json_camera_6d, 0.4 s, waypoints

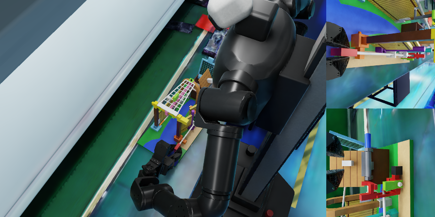R 251 -121 1430, -69 -7 72, -57 68 -47, 20. L 61 169 1366, 49 -33 80, 83 47 -31, 13. Camera 1265, 0 -56 -83
{"right": {"position": [0.251, -0.121, 1.430], "rotation": [0.456, 0.732, 0.506, -0.566, 0.677, -0.470], "gripper": 0.020}, "left": {"position": [0.061, 0.169, 1.366], "rotation": [0.270, -0.820, -0.505, 0.827, 0.466, -0.315], "gripper": 0.013}}

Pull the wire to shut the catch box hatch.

{"right": {"position": [0.251, -0.121, 1.430], "rotation": [0.456, 0.732, 0.507, -0.565, 0.678, -0.470], "gripper": 0.020}, "left": {"position": [0.058, 0.172, 1.364], "rotation": [0.269, -0.821, -0.504, 0.827, 0.465, -0.315], "gripper": 0.011}}
